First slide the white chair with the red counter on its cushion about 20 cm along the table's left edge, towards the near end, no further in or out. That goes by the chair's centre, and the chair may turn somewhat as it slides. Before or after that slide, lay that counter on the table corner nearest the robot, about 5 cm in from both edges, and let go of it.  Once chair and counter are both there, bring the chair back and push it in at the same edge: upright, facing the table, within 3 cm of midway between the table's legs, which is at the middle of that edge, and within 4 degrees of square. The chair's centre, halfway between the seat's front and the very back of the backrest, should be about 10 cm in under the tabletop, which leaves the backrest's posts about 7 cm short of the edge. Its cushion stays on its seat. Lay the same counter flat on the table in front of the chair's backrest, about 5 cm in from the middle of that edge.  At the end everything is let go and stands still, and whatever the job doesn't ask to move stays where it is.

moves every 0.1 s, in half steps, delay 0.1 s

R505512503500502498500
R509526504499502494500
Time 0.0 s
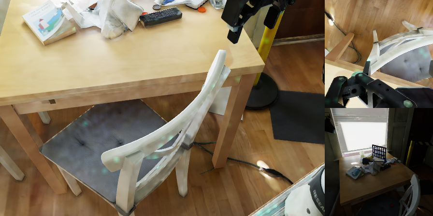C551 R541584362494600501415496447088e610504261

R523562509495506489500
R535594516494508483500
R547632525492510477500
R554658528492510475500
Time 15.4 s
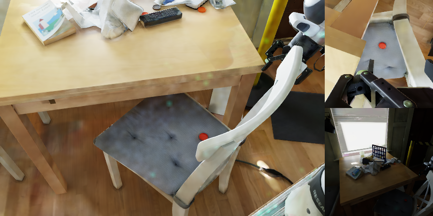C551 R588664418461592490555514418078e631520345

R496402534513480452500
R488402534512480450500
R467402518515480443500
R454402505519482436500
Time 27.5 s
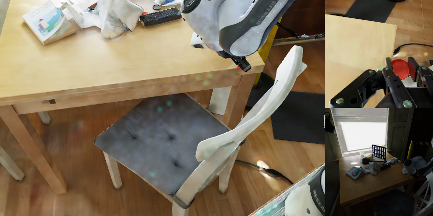C551 R568658428558578523536502407030e578512359

R532522579498504490490
R535546549496504493490
R527542524496504493490
R520528514499502494490
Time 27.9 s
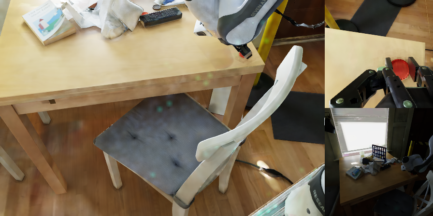C551 R573660440559577523535501406030e578517363

R510508508
R500500500500500500490
R500500500
hold
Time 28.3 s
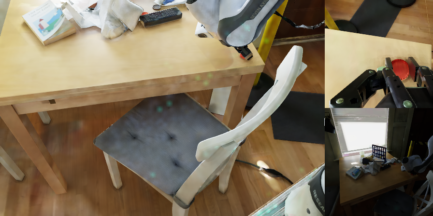C551 R574661442559577523535501406030e579519365

hold
R501500496500500500540
R501500496500500500540
R501500496500500500540
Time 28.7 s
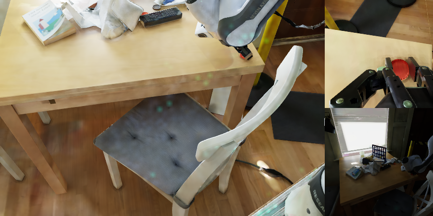C551 R574661442559577523535501406035e579519365

R501500496500500500531
R503498495500502500521
R501494498500502500512
R502492500
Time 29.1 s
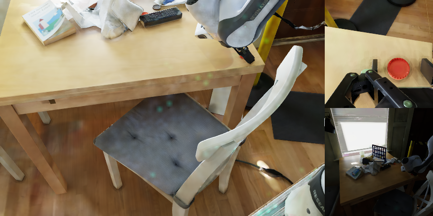C551 R573662442559577523535500406069e579520366

R502492500
R500492500
R500492500
R500492498
R500492498
R499494496
R499496496
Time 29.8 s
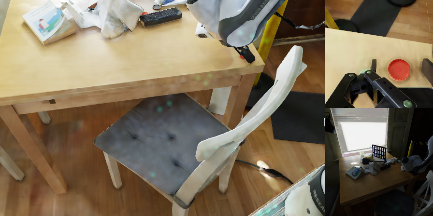C551 R574662442559577523535501406071e579519365

R492486492
R485478487
R472448470511508501500
R463420449521516503500
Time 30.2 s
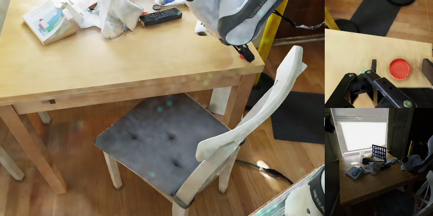C551 R572660442558578522533502406071e578517363

R461390417541530508500
R465366391554542511500
R473358367559546514500
R480356352560548516500
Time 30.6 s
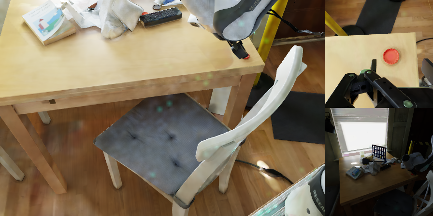C551 R565648434557577528518521404071e576508354

R486362345556542517500
R489370340553538516500
R488382336545528514500
R486390335536522514500
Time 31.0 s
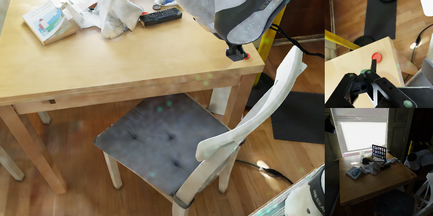C551 R560630414557574534494545411071e574494329

R483400333527512510500
R482406336520504507500
R480416336511494503500
R480424336503488497500e594530289
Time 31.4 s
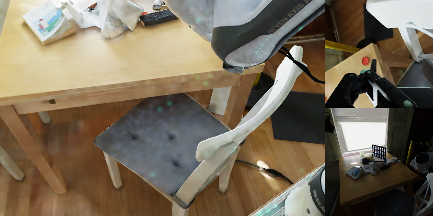C551 R554618389555575537483553417071e575489298

R478432336496480493500e616540327
R472442336490474492500
R462458338483468490500
R457470342479464489500
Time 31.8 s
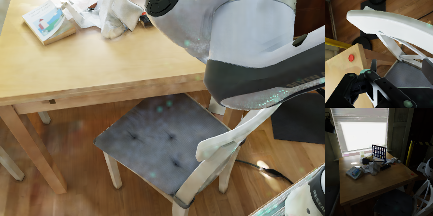C551 R547610361553576538492549413071e590493275

R444488347474458488500
R432504352472454486500
R418530368472450486500
R404548380471448484500
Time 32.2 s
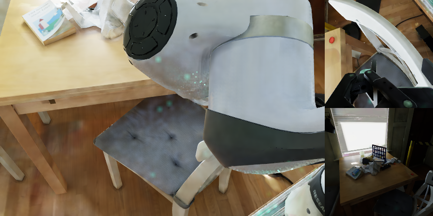C551 R537610338546579540513539409071e599495272

R405572406473450484500
R406596429474454486500
R439600462478468487500
R468594489485480489500
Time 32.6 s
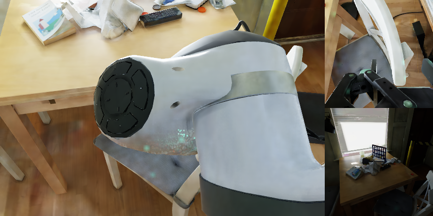C551 R526620327540581542535529411071e592492279

R490578509492490492500
R500566516495496495500
R504550516
R505540513
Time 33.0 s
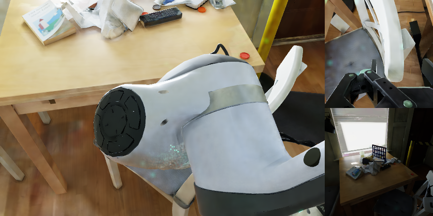C551 R526630328541582540539524411071e582490286

R500526508
R497516505
R493510504
R493506504
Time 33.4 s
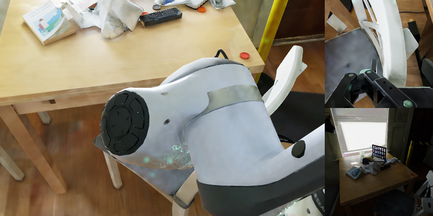C551 R528633329542582539538522410071e578489289

R493506504
R493506504
R494506501
R496506499
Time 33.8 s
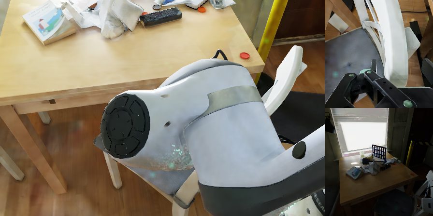C551 R527633330541582540539524411071e578489289

R498502499
hold
hold
R496498501
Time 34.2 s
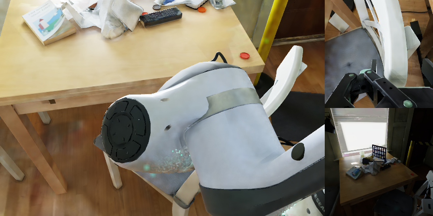C551 R527634330541582540540524411071e577489289

R496498501
R496498501
hold
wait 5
R502500500500500500460
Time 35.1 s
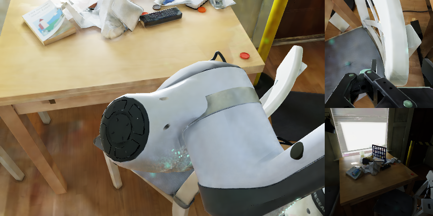C551 R527634330541582540540524411071e577489289

R502496500500500500460
R502496500500500500460
R502496500500500500460
R502496500500500500460
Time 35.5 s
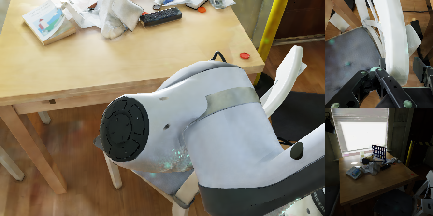C551 R526633330541582541540524412037e577489289

R507500494500500498464
R511504487499500496473
R513504485499500496477
R513504485499500496477
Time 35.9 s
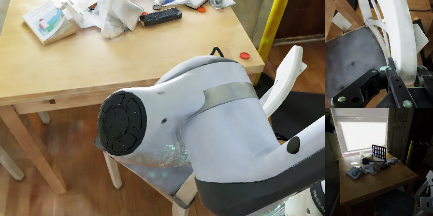C551 R525633332540582541539525412023e577489289

R513504485499500496477
R513504485
R513504485
R513504485
R513504485
R513482485
R513478485
R513474485
R509468487
R510464489e545504466
R508462490
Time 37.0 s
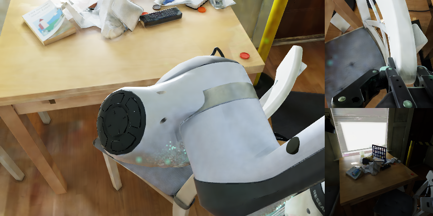C551 R526633330541582539539523411022e577489289

R499456494
R493450496e546504468
R474438496502502500490
R456430498504504499490
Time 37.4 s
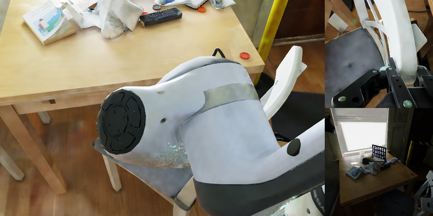C551 R526633329542582539538523411022e577489289

R431424503504510499490e499500504
R405416501504514499490
R383412502504518499490
R383408502504516501490
